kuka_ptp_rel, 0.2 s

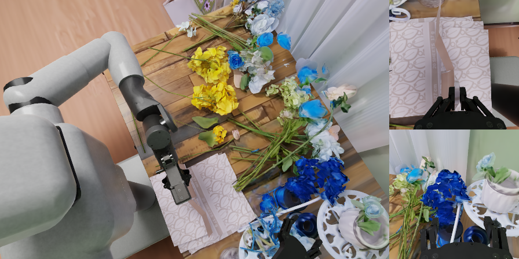R joints -7 20 29 -125 12 49 38, 466 -325 273, 92 25 -29, 27 -96 3, 72. L joints -55 33 76 -128 -53 66 -13, 214 -83 149, -4 -57 -82, -100 7 0, 8. Camera 240 -126 964, 12 24 -96, 90 -44 0

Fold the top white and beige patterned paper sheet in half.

L: PTP_REL {A1 3.45, A2 0.35, A3 0.64, A4 -2.03, A5 -0.44, A6 0.45, A7 2.29}
L: GRIP(0.0)
